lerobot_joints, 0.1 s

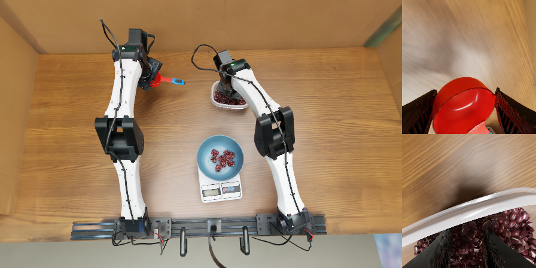R joints 21 145 130 -65 11 49, 518 -94 43, 25 -12 -96, -48 -88 -1, 32. L joints -2 139 136 -68 2 -65, 547 223 124, 32 -4 -95, 83 -46 30, 64. Camera 29 36 903, 34 0 -94, -3 -100 -1
{"right_j1.pos": 20.9, "right_j2.pos": 145.5, "right_j3.pos": 130.0, "right_j4.pos": -65.3, "right_j5.pos": 11.0, "right_j6.pos": 49.3, "right_grip.pos": 35, "left_j1.pos": -2.0, "left_j2.pos": 139.1, "left_j3.pos": 136.3, "left_j4.pos": -68.1, "left_j5.pos": 2.0, "left_j6.pos": -65.0, "left_grip.pos": 71}

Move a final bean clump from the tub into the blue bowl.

{"right_j1.pos": 22.3, "right_j2.pos": 147.8, "right_j3.pos": 130.4, "right_j4.pos": -65.4, "right_j5.pos": 13.8, "right_j6.pos": 54.4, "right_grip.pos": 41, "left_j1.pos": -2.0, "left_j2.pos": 139.1, "left_j3.pos": 136.3, "left_j4.pos": -68.1, "left_j5.pos": 2.0, "left_j6.pos": -65.0, "left_grip.pos": 65}
